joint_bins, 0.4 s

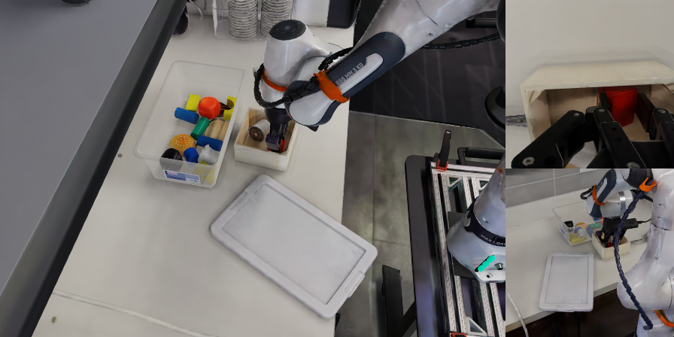R joints -25 9 6 -135 -2 145 -6, 493 -148 46, 0 0 -100, 18 98 0, 31. Camera 434 612 972, 9 -59 -80, -99 -16 0

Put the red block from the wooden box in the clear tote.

130 115 128 156 130 88 127 1
